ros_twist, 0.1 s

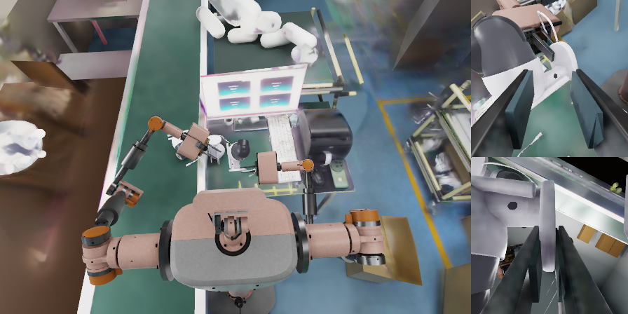R 403 -54 214, 11 96 -24, -90 -1 -44, 8. L 450 64 291, -29 -81 -50, -73 53 -43, 28. Camera -160 -15 1309, 50 0 -87, -5 -100 -3

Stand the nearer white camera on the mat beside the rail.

right_twist: {linear: {x: -0.112, y: 0.055, z: -0.176}, angular: {x: -1.33, y: 0.07, z: 0.65}}
right_gripper: {position: 0.000}
left_twist: {linear: {x: 0.000, y: 0.000, z: 0.000}, angular: {x: 0.00, y: 0.00, z: 0.00}}
left_gripper: {position: 0.028}
